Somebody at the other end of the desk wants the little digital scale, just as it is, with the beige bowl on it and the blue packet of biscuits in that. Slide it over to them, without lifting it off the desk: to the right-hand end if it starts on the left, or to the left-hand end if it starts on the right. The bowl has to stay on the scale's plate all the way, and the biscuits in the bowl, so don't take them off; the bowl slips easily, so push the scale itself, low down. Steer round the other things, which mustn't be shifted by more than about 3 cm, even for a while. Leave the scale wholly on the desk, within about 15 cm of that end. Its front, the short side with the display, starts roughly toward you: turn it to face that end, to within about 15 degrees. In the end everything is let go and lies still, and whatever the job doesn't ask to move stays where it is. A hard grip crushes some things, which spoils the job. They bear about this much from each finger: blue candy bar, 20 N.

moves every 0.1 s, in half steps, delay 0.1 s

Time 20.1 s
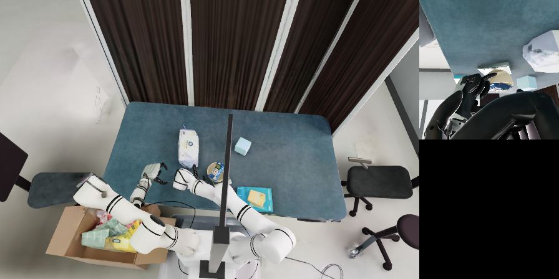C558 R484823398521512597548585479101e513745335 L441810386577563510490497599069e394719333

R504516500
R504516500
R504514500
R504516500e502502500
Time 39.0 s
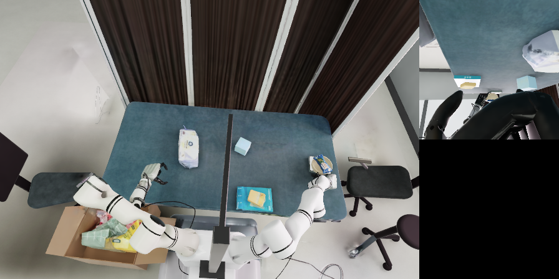C558 R660841403473548584595526516100e605749328 L441810386577563510490497599068e394719333

R494464420494494494500
R496446418496496494500
R490434431498498494500
R489430441
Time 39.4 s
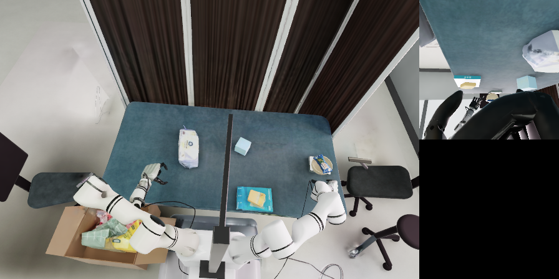C558 R655833390472548583595526517100e614734319 L441810386577563510490497599068e394719333

R491436457
R495446464
R498470480
R503490492
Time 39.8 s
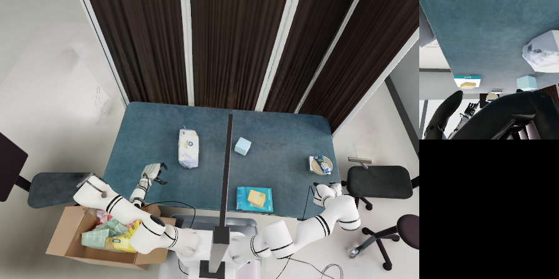C558 R653822382472549583595525517100e617721312 L441810386577563510490497599068e394719333

R504500498
hold
hold
hold
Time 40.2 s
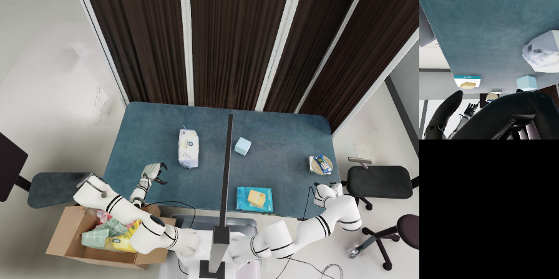C558 R653821382473549583595525517100e617720312 L441810386577563510490497599068e394719333

hold
hold
hold
hold
